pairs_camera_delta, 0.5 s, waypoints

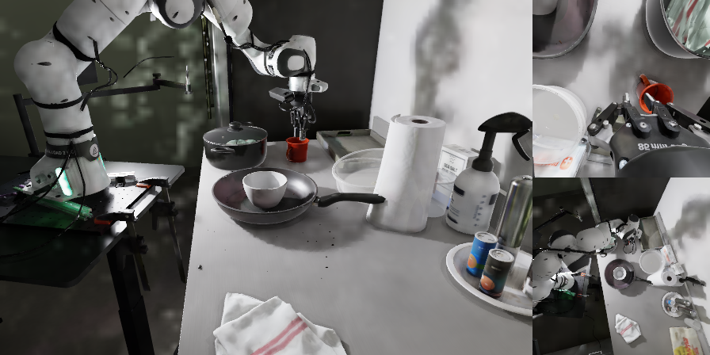R 125 -154 1282, 1 91 41, -38 -38 85, 38. Camera 503, -1 -91 -41

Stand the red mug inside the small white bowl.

position x=+19 y=+1 z=+29 rotation rx=+0.0 ry=-0.7 rz=-1.0 grip=-1
